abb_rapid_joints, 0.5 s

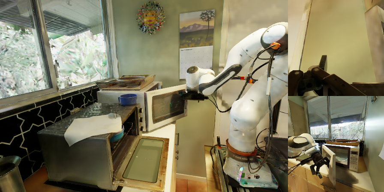R joints -15 -33 -37 -155 -73 138 92, 243 -410 168, -1 -62 -79, 100 -2 1, 89. Camera 214 749 498, 35 -91 -24, -93 -35 -5
MoveAbsJ [-15.3,-33.1,-37.3,-154.7,-73.2,137.8,91.6], vmax, fine, tool0;
g_MoveTo 88.8;

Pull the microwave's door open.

MoveAbsJ [-21.3,-51.9,-25.1,-167.5,-65.2,120.2,97.6], vmax, fine, tool0;
g_MoveTo 88.6;
